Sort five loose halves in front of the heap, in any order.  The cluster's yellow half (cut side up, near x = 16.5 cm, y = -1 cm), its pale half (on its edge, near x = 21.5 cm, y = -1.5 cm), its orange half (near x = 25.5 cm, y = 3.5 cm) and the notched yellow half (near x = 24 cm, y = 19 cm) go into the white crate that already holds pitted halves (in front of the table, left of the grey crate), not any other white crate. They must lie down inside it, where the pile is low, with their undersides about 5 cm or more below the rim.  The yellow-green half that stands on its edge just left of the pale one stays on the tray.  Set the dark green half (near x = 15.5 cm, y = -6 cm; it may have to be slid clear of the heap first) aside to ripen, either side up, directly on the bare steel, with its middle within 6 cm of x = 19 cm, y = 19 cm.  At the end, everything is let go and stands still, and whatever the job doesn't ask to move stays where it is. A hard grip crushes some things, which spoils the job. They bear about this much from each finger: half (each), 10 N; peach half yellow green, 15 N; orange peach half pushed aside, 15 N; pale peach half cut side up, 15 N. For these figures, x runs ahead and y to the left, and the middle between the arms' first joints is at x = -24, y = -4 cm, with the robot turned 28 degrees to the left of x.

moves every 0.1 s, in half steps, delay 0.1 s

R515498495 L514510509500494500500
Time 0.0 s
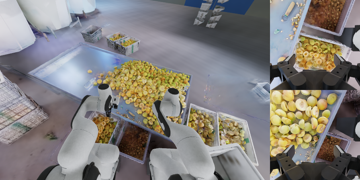C550 R564715363500600500495500400085e559629245 L451714369499600499495499400085e443630252

R531496488 L529518519500486500500
R567494476 L561542540498472500500
R598490462 L590564557495460497500
R630486447 L617588573491450496500
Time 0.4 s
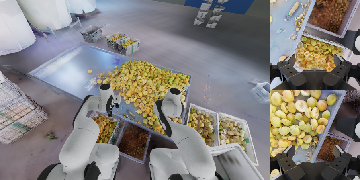C550 R570715362499600500494500400085e559630244 L456717373499600502505502400085e445628257

R648482434 L633600586489444495500
R655482429 L641604594487440493500
R653482427 L644604599487438493500
R642482431 L644604599487438493500
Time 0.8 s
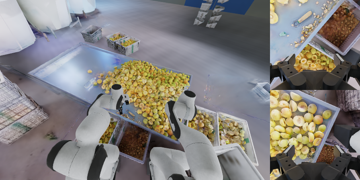C550 R593713354499600500493500400085e557632241 L475730384500600500533500406085e449623276

R633482437 L644602599488436491500
R605486449 L644600599488436491500
R582488461 L642600601490436492500
R551494474497496497500 L638602600489438494500
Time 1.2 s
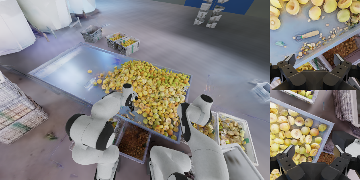C550 R610711347498600502493502400085e556633239 L495743397505600497562495422085e454623302

R528498484495496497500 L636606599491438496500
R515502489495496497500 L617620585492448498500
R510504490493496496500 L602634569494458499500
R510504490495496497500 L565624547494474501500
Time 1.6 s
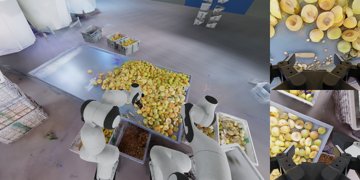C550 R612710346498600503493503400085e556633239 L514758409508600496581491442085e458631324

R510504490495496497500 L536610530496484501500
R508504493494496499500 L514570519497492503500
R507502495 L503536515501496504500
R507502497 L500510510
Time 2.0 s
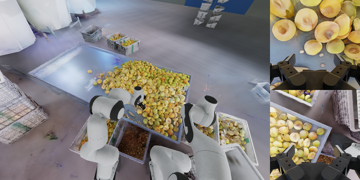C550 R613710344500600501495501400085e556633239 L518772411509599494584489447085e461638336

R506500501 L500500508
R504500501 L501500506
L497502503
hold
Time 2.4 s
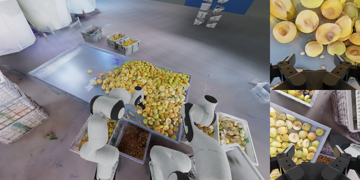C550 R613710345500600500495500400085e556632240 L519771412509600495584490447085e462639337

hold
hold
hold
hold
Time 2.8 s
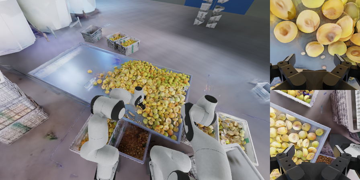C550 R614710344500600499495499400085e556632240 L518772412507600495585491447085e462639337

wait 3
L503514503500500498484
L505526505503498495484
L505544503503498495485
L504558499
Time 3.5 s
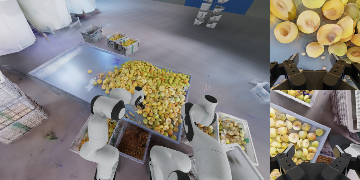C550 R614710344500600499495499400085e556632240 L519773413509600497585491448069e463640338

L503566495
L503564495
L505546495
L505536497
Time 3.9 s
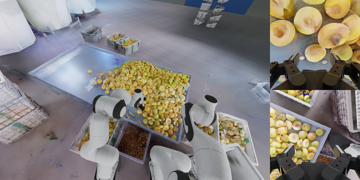C550 R614710344500600499495499400085e556632240 L519782412509599496585490448069e464643341

L504530499
L503520503
L503520503
L503522503
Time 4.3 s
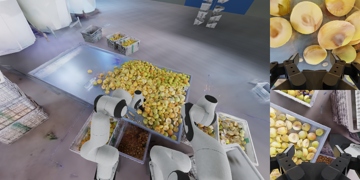C550 R614710344500600499495499400085e556632240 L519785412509599496585490448069e464645343

L504524501
L504526501500500500500
L502528498
L502526500
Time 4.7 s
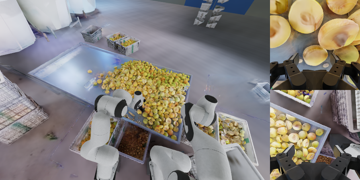C550 R614710344500600499495499400085e556632240 L519787411509600496585490448069e465646344

L503520503
L505514505
L505508505
L505506507
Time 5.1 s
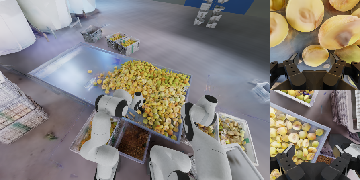C550 R614710344500600499495499400085e556632240 L519789411509600495585490448069e465647345

L505504507
L505506507
L505506505
L503506503
L502504502
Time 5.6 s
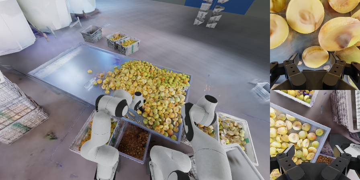C550 R614710344500600499495499400085e556632240 L519790411509600496585490448069e466647345

hold
hold
hold
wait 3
L500500498500500502484
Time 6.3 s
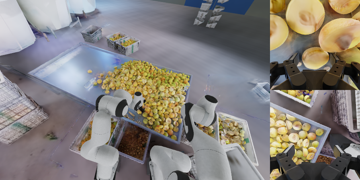C550 R614710344500600500495500400085e556632240 L519790412509600496585490448069e466648345

L500500498500500502484
L500500498500500502484
L504502493
L504502491
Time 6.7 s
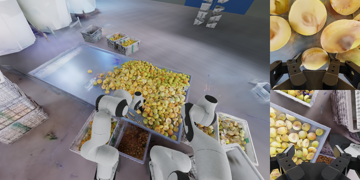C550 R613710344499600499495499400085e556632240 L519790412509600497585491448053e466648345

L504502491
L504502491
L504502493
L501502494
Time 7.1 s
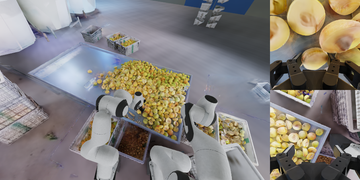C550 R613710344499600499495499400085e556632240 L519790412508600497585491448053e466648345

L499502494
L499502496
L492496488496500501500
L486488481493500503500
L482480478494500501500
L476470476
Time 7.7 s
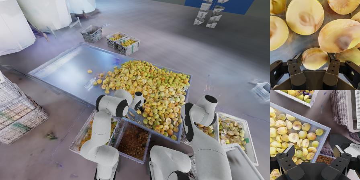C550 R613710344499600499495499400085e556632240 L520789411508600496585491447053e466647345

L478450481
L477430485
L481408492
L484392497503498497500
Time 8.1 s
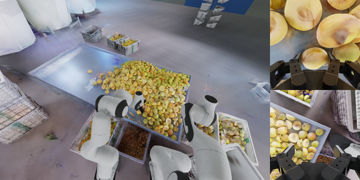C550 R613710344499600499495499400085e556632240 L519786410506600494585491447053e465645342

L486396499503498495500
L486408497503498495500
L485434495
L483458492
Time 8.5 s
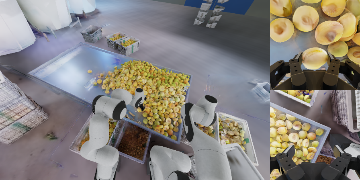C550 R613710344499600500495500400085e556632240 L519774411506600496585492448053e464640337

L483476492
L483482492
L485482495
L486480497
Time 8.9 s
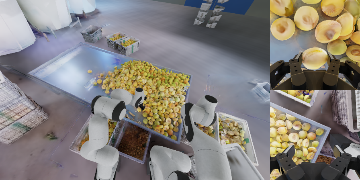C550 R613710344499600500495500400085e556632240 L519773410507600495585492449053e463638336

L488480499
L490482498
L495488497
L499496496
